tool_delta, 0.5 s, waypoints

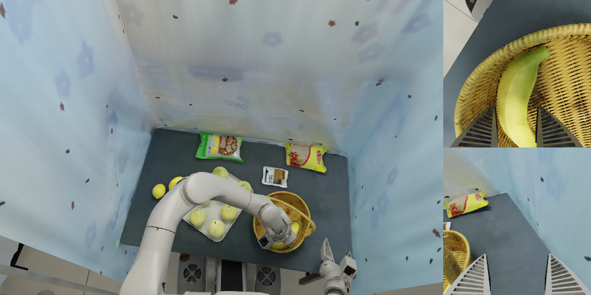R 457 1224 237, 35 60 72, 86 10 -50, 85. L 291 1339 303, 30 95 7, -52 11 85, 58. Camera 1374, 1 87 48, 100 -1 0

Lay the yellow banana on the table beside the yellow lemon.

R501501501500500500501 L502499500500501499476
